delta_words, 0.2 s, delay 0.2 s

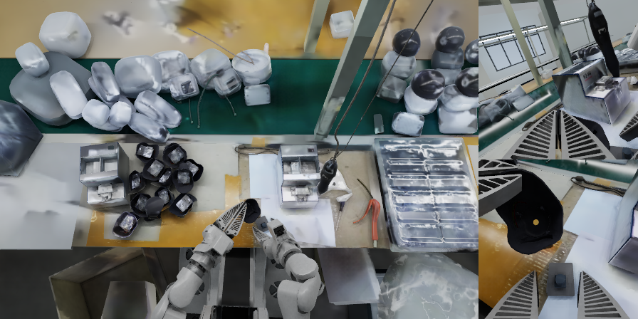R 92 1235 283, -28 76 58, 90 0 43, 62. L 13 1130 326, 54 16 83, 76 34 -56, 4. Camera 1263, 0 92 40, 100 0 0

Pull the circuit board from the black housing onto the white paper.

R left 2 down 8 away 6 tipaway 0 open 1 L close 4
